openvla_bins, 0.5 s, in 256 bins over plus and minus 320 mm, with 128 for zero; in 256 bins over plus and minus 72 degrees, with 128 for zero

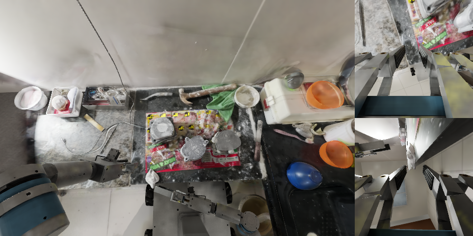R -76 302 611, -95 -19 26, 18 38 91, 41. L -179 175 553, 14 23 96, 97 18 -19, 36. Camera 683, 0 -34 -94

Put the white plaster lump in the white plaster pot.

119 128 128 129 127 128 0 111 123 123 138 146 153 114
